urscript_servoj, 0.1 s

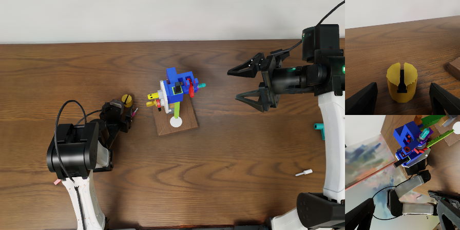R joints -1 99 117 -84 -54 49, 351 -120 373, 24 80 -54, -50 -38 -78, 69. L joints 2 130 35 80 22 6, 455 207 37, 91 -33 -24, -34 -94 -1, 56. Camera 50 42 932, 38 -1 -93, -3 -100 0
servoj([-0.0177, 1.7342, 2.0341, -1.4693, -0.9510, 0.8565]) # right
rq_move(59) # right
servoj([0.0326, 2.2648, 0.6116, 1.3881, 0.3794, 0.1037]) # left
rq_move(96) # left

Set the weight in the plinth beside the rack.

rq_move(57) # right
servoj([0.0262, 2.2902, 0.6509, 1.3610, 0.3593, 0.0881]) # left
rq_move(95) # left
